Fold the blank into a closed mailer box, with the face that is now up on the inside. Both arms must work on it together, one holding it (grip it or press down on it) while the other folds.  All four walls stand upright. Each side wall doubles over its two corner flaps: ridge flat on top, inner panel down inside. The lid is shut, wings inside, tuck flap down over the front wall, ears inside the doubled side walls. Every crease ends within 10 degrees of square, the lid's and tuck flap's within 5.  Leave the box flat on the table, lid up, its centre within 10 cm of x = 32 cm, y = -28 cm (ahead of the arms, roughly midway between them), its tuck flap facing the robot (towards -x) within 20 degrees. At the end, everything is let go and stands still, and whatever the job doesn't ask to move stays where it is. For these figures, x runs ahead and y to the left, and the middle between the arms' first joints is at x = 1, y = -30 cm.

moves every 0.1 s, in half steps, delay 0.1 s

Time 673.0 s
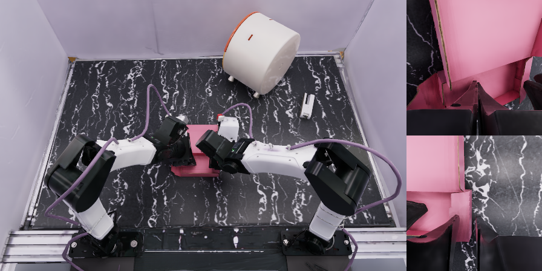C559 R511729362493577564600509501025 L490738364546580539588453494000

R503528500499500496500 L486512490496500508500
R509530499500502493500 L486512490496500508500
R514534495498502487490 L488512489496500508500
R518534495499502484490 L488512489496500508500
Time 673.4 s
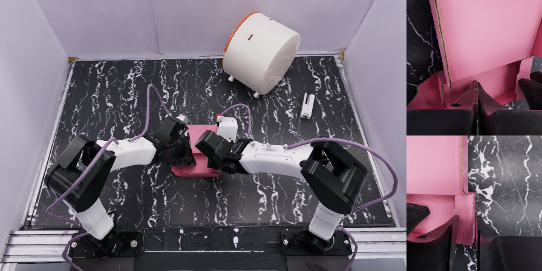C559 R509730363492576564600510501024 L490738364546580539588453494000

R518530495497502482486 L486512490496500508500
R518522497500502483493 L486512490496500508500
R516518501500502483495 L486512490496500508500
R508514501501502487500 L488512489496500508500
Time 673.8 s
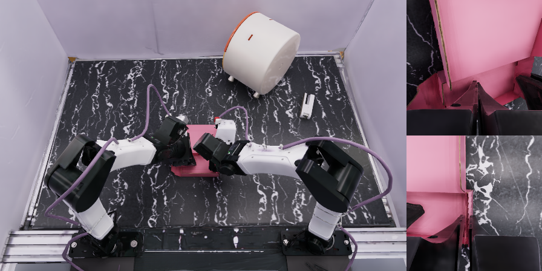C559 R510733362494577563600506502009 L490738364546580539588453494000

R508512504500502490500 L486512490496500508500
R509512503500502490500 L486512490496500508500
R508512501501502492500 L486512490496500508500
R508512501501502492500 L486512490496500508500
R509512503501502492500 L488512489496500508500
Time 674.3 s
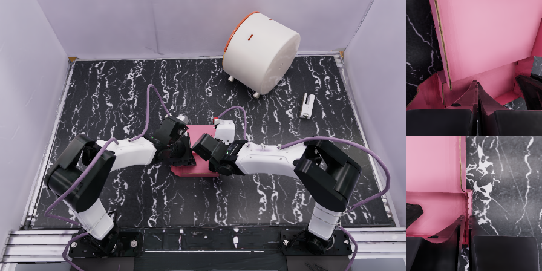C559 R510733362496577563600504502009 L490738364546580539588453494000

R509512503500502493500 L486512490496500508500
R507508503500502493500 L486512490496500508500
R507502503 L486512490496500508500
R507498503 L488512489496500508500
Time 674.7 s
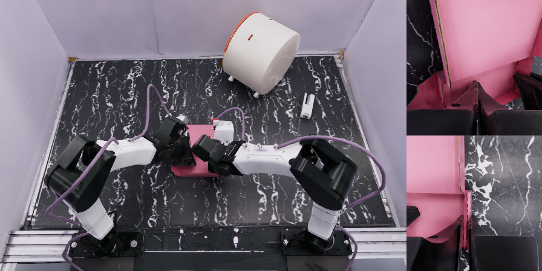C559 R510735362498577563600502501009 L490738364546580539588453494000

R507498500 L488512489496500508500
R506498501 L486512490496500508500
R506498501 L486512490496500508500
R506498501 L486512490496500508500
R506498501 L486512490496500508500
R506498501 L486512490496500508500
R506498501 L486512490496500508500
L488512489496500508500
L488512489496500508500
L488512489496500508500
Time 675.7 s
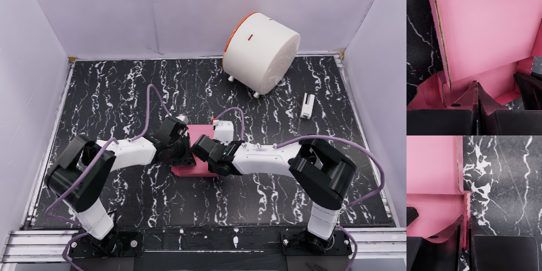C559 R510735362499577563600501501009 L490738364546580539588453494000

L486512490496500508500
L486512490496500508500
L486512490496500508500
L486512490496500508500
